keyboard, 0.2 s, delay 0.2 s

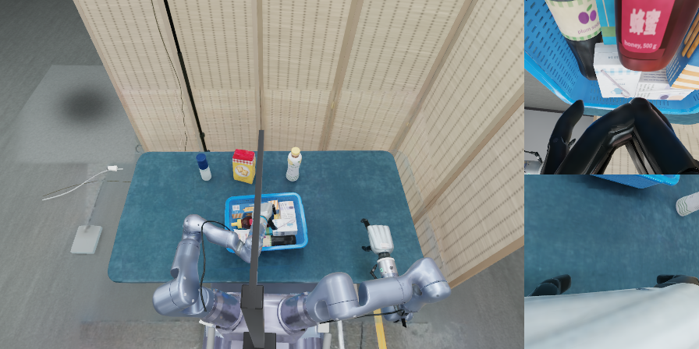R 393 1130 470, -41 80 43, -1 -48 88, 92, tips -18 75 136, -24 152 141, -29 79 91, -40 82 72, -55 80 61. L 44 1181 556, 66 74 -6, -1 10 100, 67, tips 18 84 128, 34 140 140, 32 78 86, 43 81 68, 57 78 58. Camera 1325, -1 83 56, 100 1 0

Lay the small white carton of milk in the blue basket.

R> z4 L> a25 r16 w14 i1 e1 j1 z12 thumb 0 -1 1 index 0 1 0
